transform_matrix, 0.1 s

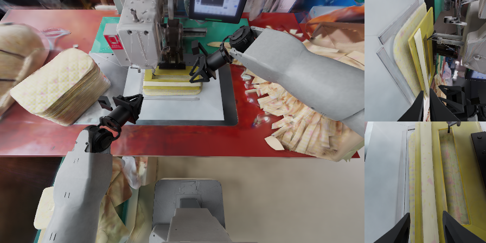R 622 16 77, -10 73 -68, 98 -2 -18, 37. L 521 220 80, 86 -39 -32, 31 -9 95, 7. Camera 261 54 516, 35 0 -94, 1 -100 0
right matrix: 0.145 0.984 -0.103 0.622 0.687 -0.025 0.727 0.016 0.712 -0.176 -0.679 0.077; gripper: 0.037
left matrix: 0.401 0.315 0.860 0.521 0.915 -0.087 -0.395 0.220 -0.049 0.945 -0.323 0.080; gripper: 0.007

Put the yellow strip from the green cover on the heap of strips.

right matrix: 0.228 0.974 0.004 0.631 0.660 -0.158 0.734 -0.007 0.716 -0.164 -0.679 0.083; gripper: 0.038
left matrix: 0.412 0.294 0.862 0.515 0.910 -0.082 -0.407 0.222 -0.049 0.952 -0.301 0.089; gripper: 0.006
